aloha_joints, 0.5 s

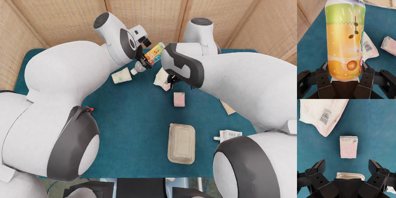R joints 8 21 1 -114 3 121 -40, 533 -154 122, -25 1 -97, 4 -100 -2, 85. L joints -23 30 9 -105 -47 140 33, 653 19 133, 12 -45 -88, -85 -50 14, 56. Camera 179 -18 864, 36 2 -93, 7 -100 1
[-0.393, 0.526, 0.153, -1.834, -0.818, 2.444, 0.568, 0.66, 0.142, 0.371, 0.018, -1.992, 0.046, 2.112, -0.695, 1.00]

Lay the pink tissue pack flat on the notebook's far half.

[-0.406, 0.590, 0.152, -1.772, -0.782, 2.523, 0.680, 0.20, 0.154, 0.375, 0.004, -1.986, 0.041, 2.102, -0.677, 1.00]
